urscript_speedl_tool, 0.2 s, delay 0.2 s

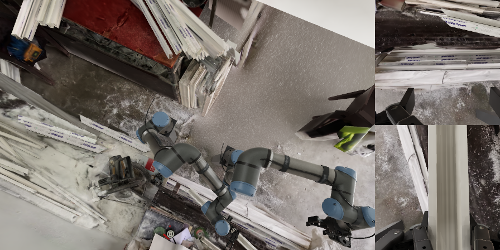R 261 1395 -411, 24 95 -22, -67 0 -74, 43. L 676 1079 -339, -22 88 -43, -89 -1 45, 87. Camera 1518, 0 98 20, 100 0 0

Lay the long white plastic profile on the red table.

speedl(in_tool([0.003, 0.000, -0.002, 0.00, 0.00, 0.00]), a=5) # right
rq_move(246) # right
speedl(in_tool([0.000, 0.000, 0.000, 0.00, 0.00, 0.00]), a=5) # left
rq_move(0) # left
